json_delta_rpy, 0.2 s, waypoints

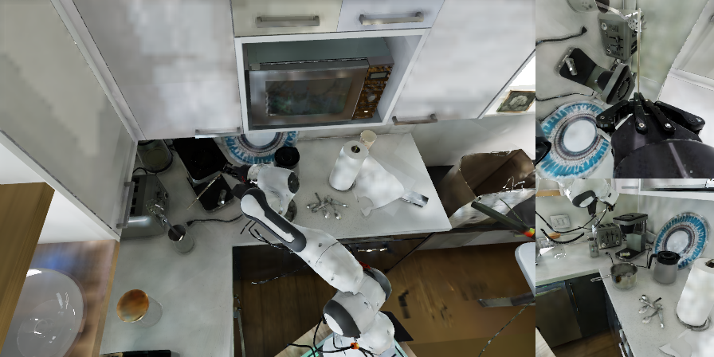R 778 106 438, 79 41 -45, 25 45 86, 5. Camera 115 309 1439, 45 -28 -85, -53 -85 0

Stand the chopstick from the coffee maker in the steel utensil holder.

{"arm": {"position": {"x": -4.1, "y": 38.0, "z": 24.5}, "rotation": {"roll": -8.2, "pitch": -3.4, "yaw": 2.3}, "grip": 0.00}}
